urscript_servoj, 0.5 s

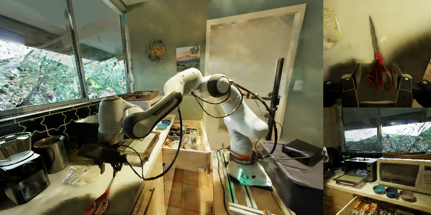R joints 28 31 13 -86 -16 126 123, 597 448 96, 18 3 -98, -96 -23 -19, 57. Camera 197 765 486, 37 -90 -22, -93 -37 -4
servoj([0.4938, 0.5449, 0.2215, -1.4941, -0.2746, 2.1942, 2.1446])
rq_move(91)

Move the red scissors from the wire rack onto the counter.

servoj([0.4823, 0.5271, 0.2314, -1.5108, -0.2428, 2.1683, 2.1217])
rq_move(92)
